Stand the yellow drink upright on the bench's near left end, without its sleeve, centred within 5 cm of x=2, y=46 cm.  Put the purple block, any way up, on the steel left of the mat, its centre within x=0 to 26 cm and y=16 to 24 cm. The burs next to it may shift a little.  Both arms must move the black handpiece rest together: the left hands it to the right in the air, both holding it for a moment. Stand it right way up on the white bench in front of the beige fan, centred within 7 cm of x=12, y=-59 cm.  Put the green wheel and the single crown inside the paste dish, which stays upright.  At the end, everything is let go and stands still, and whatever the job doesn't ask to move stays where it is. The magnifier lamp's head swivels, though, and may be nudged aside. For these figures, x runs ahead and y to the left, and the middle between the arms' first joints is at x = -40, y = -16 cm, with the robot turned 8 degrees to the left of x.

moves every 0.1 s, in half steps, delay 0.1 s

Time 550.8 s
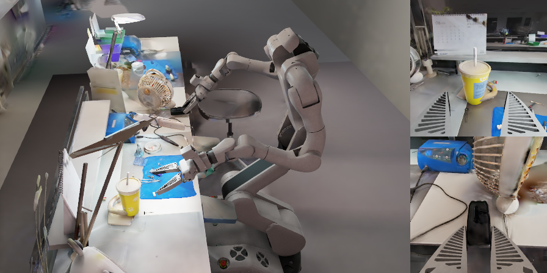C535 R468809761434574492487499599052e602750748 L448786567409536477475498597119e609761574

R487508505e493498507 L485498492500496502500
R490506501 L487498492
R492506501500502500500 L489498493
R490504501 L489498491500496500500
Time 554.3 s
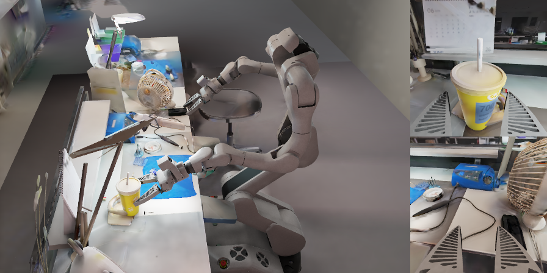C535 R471797739423562481476499597075e618748741 L425794558410536474471498596119e587762574

R508500485500498502500 L488498499
R506498487 L490498501
R505498491500500502500 L490498501
R505500491500498502500 L490498501
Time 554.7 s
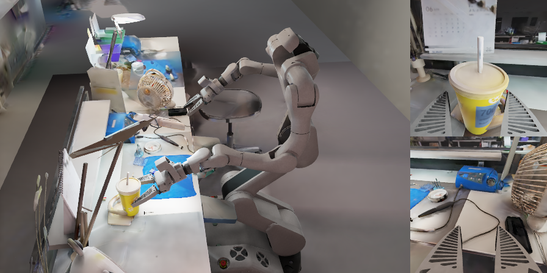C535 R472797736423560480474499597075e620747740 L424795558410536474471498596119e585762574

R505500491 L490498501
R505500491500498502500 L492496501
R503500494 L494496501
R504502498 L498496502
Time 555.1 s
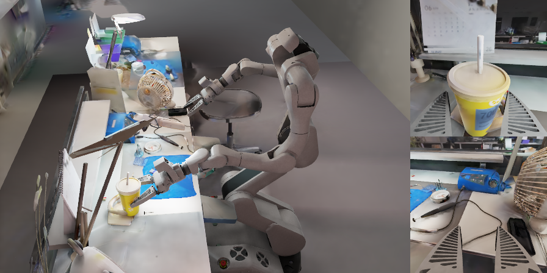C535 R473796734422559479473499596075e622747739 L422795557410536474471498596119e584761574

R504504500 L498496502
R504504500 L498496504
L498496504
hold
hold
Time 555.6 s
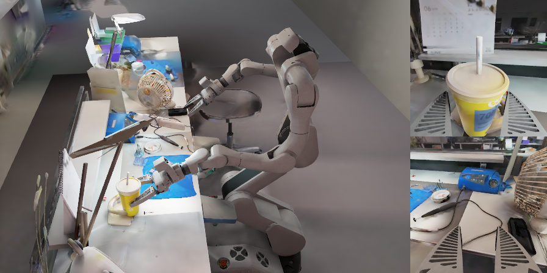C535 R473796734422559479473499596075e622747739 L422795558410535474471498596119e583761574

hold
R500500500500500500494 L500498500500500502494
R500500500500500500494 L500498500500500502494
R500500500500500500488 L502502500500500500488
R500500500500500500488 L502504500500500500488
R500500500500500500488 L502502500500500500488
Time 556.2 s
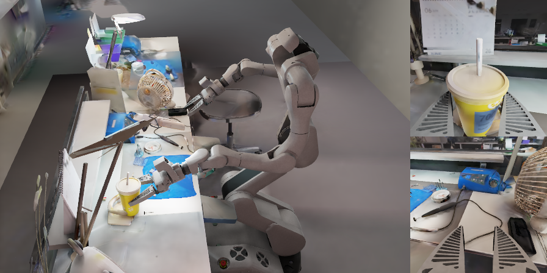C535 R473796734422559479473499596062e622747739 L422794558410534474471498596105e584761574

R500500500500500500488 L502502500500500500488
R500500500500500500488 L500500500500500500488
R500500500500500500488 L500500500500500500494
R500500500500500500488 L500500500500500500494
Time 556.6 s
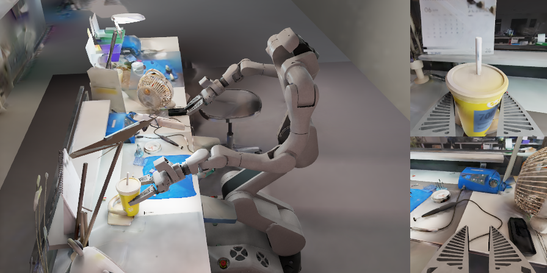C535 R473796734422559479473499596042e622747739 L422794558410534474471498596099e584761574

R500500500500500500488 L500500500500500500494
R500500500500500500488 L500500500500500500504
R500500500500500500492
hold
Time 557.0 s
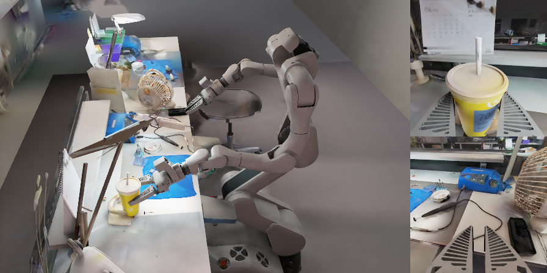C535 R473796734422559479473499596023e622747739 L422794558410534474471498596099e584761574

hold
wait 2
R495502475500494500500 L500482498
R491504451500486500500 L500466498
R487502436500478500500 L506450487
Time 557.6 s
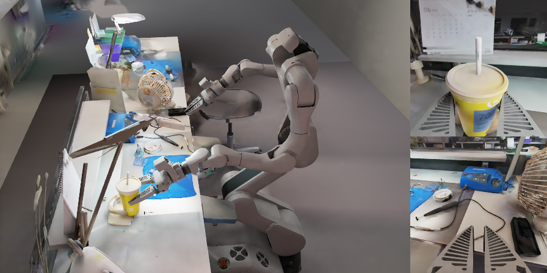C535 R473797730423559476470500595021e622747740 L422793558410535474472498596099e584761574

R484502430500476502500 L513442477
R483500436502480502500 L515448475
R485500440502480502500 L528472467
R485500438500480502500 L541488454
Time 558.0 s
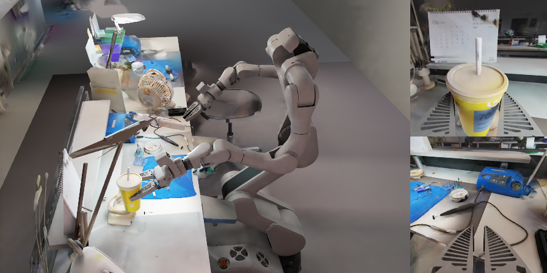C535 R471799716427559465456500590021e617747744 L425784553410534474471498596099e586761572

R483500438500480502500 L550498447
R486498462502486500500 L532500469
R486496462502486502500 L532500469
R488502446502482500500 L539496458
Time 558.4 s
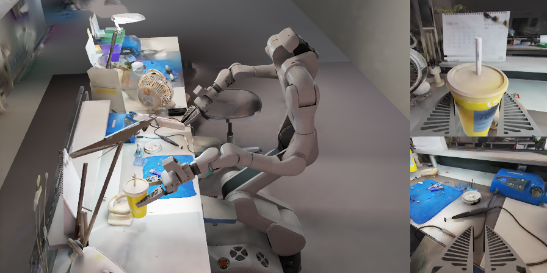C535 R469800706432559456446500584021e611748747 L433785545410535474471498596099e594760568

R485502438500480502500 L548496445
R486496462502488502500 L529494471
R486496462502488502500 L529494471
R486500446500482500500 L539492460
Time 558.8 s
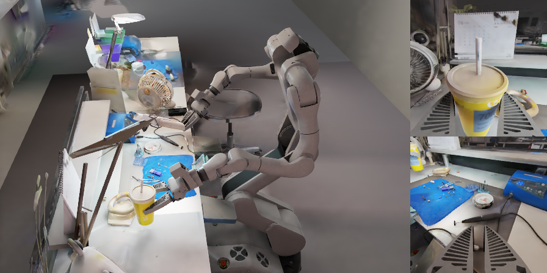C535 R468801695437559449437500577021e605748749 L441785536410535474471498596099e602759565

R483500440500480500500 L548494445
R482494466502488502500 L529496471
R482494464502488504500 L529494471
R486500446500482502500 L537492460
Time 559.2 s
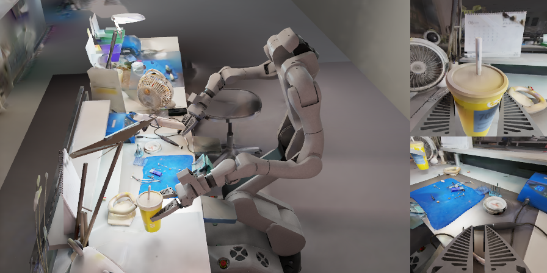C535 R467802685444559442429500570021e597749751 L449786527410535474471498596099e609756563

R483498440500480502500 L546494445
R480492466502488504500 L529496471
R480492464502488504500 L530498469
R486500448502482502500 L539496458
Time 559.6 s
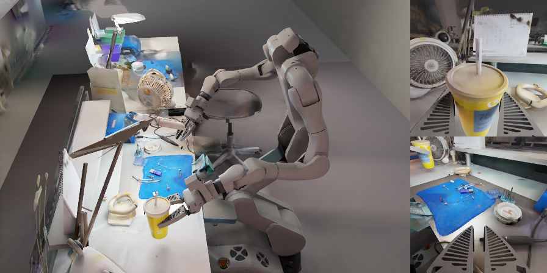C535 R466803674450559436421500561021e589751751 L456785519410535474471498596099e616754561

R478496441500480502500 L548496445
R478490465500488502500 L530498469
R476490461502488504500 L530502469
R482500442502480502500 L539502458
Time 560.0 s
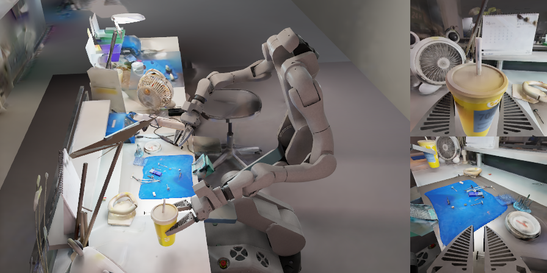C535 R464805664458559431415500552021e579752749 L464786510410535474471498596099e622751559

R477494439500480502500 L544504449
R470488442500482504500 L530514465
R475490437500480504500 L521522476
R474490441500482504500 L516522480
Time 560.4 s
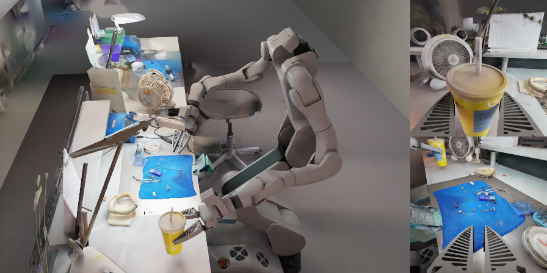C535 R464807651469560426408501539021e569753746 L471789502410535474472498596099e626749559

R474486465500490504500 L510510485
R479488470498492504500 L505506489
R488494466500490502500 L505506491
R487494468500490502500 L505508491
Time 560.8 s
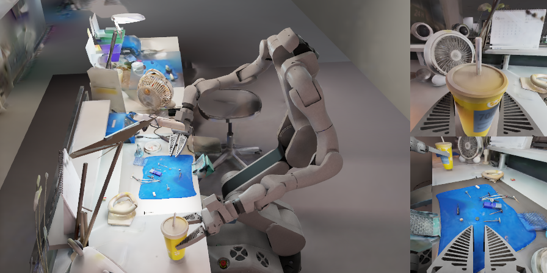C535 R461807642475559423405500530021e560753741 L473793500410535474472498596099e627748559

R485490474500492502500 L503506494
R488494481 L500504496
R490494483498496502500 L500502498
R494496485498496500500 L500500498
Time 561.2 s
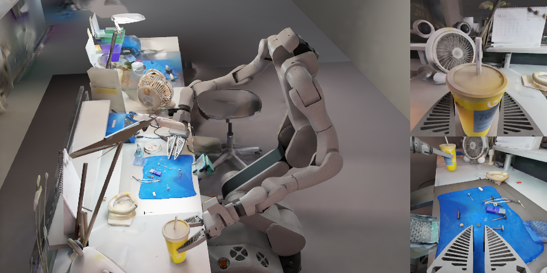C535 R460807638479559422403499526021e556753738 L474795499410535474471498596099e627748559

R493494489500496500500 L500498498
R493494489 L500500498
R493496489500496502500 L500500498
R495498489 L498500498
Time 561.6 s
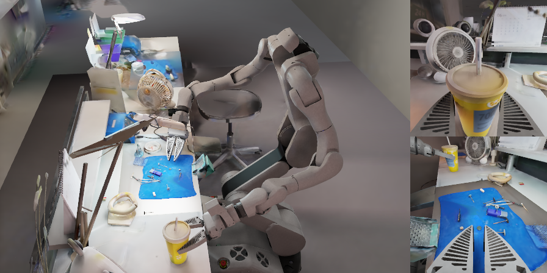C535 R460807635481559421403500523021e553753736 L475796499410535474471498596099e627748559

R493494493
R496494498
R496496500
R496498500
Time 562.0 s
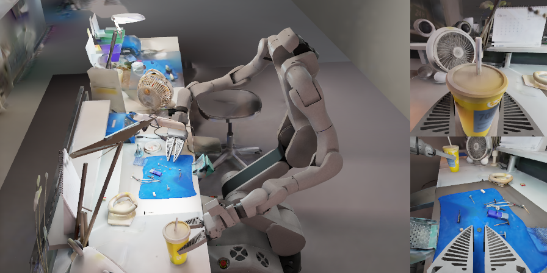C535 R459807634482559421402499522021e553753735 L475796498410535474471498596099e627748559

R496498500
hold
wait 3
L500498500500500500521
L500498500500500500521
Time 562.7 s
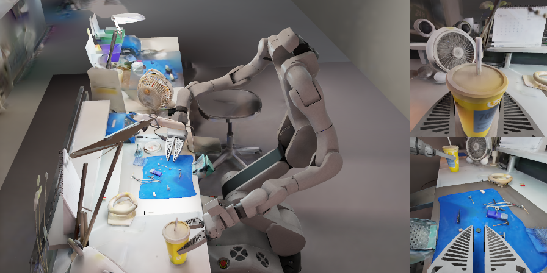C535 R459807634482559421402499522021e552753735 L475796498410534474471498596102e627748559

L500500500500500500514
hold
hold
hold
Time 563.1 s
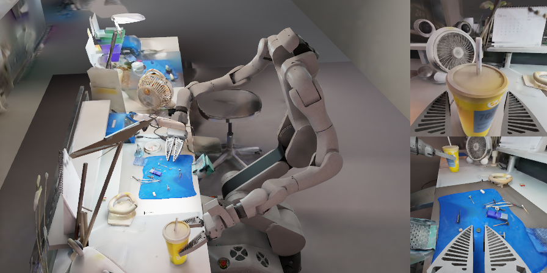C535 R459807634482559421402499522021e552754735 L475796498410534474471498596119e628748559

hold
R498514484 L519492506
R495530469 L539486512
R491526469 L559484517
R491514477 L562486519
R491506487 L551494516
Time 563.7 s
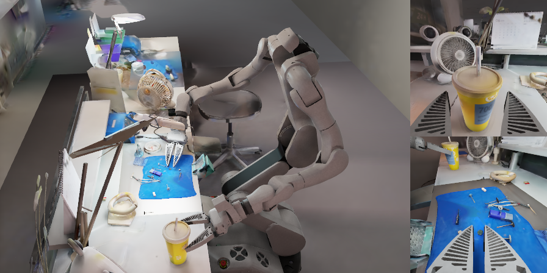C535 R459811629482559421402499522021e551755731 L482791500410533474471498596119e634746562

R493504493 L543498513
R494504497 L537494510
R496502500 L533492510
R496502502 L525494509
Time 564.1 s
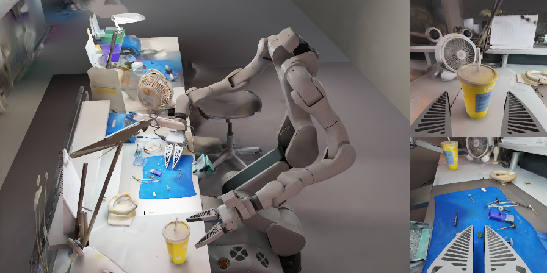C535 R458812628482559421402499522021e551755730 L490790503410534474471498596119e641743565

L521496506
R498502500 L518496504
L516496504
L514494504
